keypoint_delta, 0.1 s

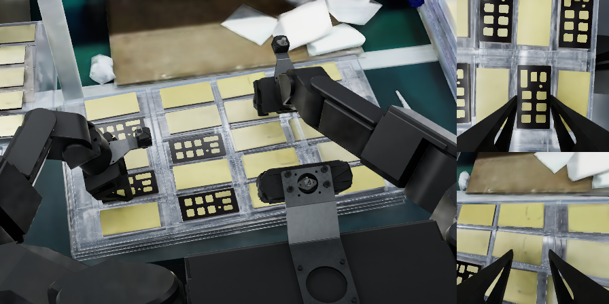R 81 1124 1024, -31 81 50, 94 18 29, 59. L -189 1136 833, 40 91 11, 26 0 -97, 53. Camera 1170, 0 78 62, 100 0 0

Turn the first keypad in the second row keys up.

R499504495496499498504501501 L501502499503499488497499511
